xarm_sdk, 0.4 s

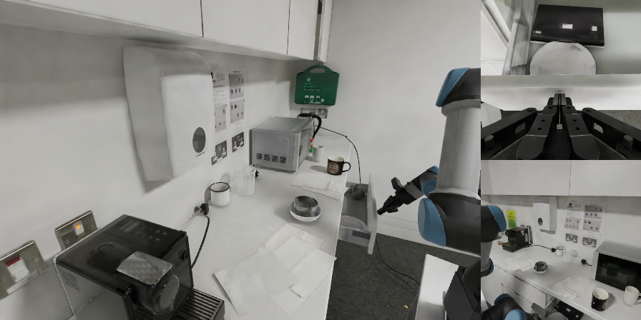R 230 -468 -69, 60 1 -80, 0 -100 -1, 1. Camera 412 699 576, 41 -84 -35, -90 -44 -2
arm.set_servo_cartesian([229.6, -467.7, -69.1, -179.4, -36.7, -0.4])
arm.set_gripper_position(11)

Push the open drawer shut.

arm.set_servo_cartesian([262.6, -469.4, -68.7, -179.8, -40.3, -0.3])
arm.set_gripper_position(0)
